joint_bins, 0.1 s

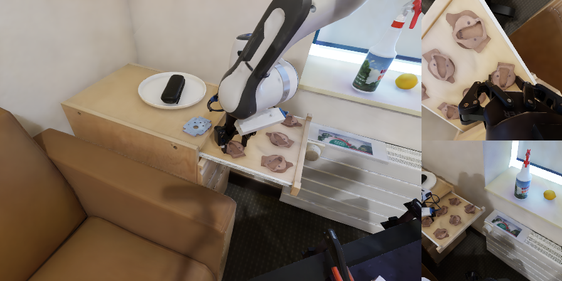R joints 21 45 0 -114 2 160 6, 541 202 -30, -1 1 -100, -20 98 1, 71. Camera 45 432 492, 70 -21 -68, -24 -97 5

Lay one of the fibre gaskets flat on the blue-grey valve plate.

129 127 127 127 128 128 128 202
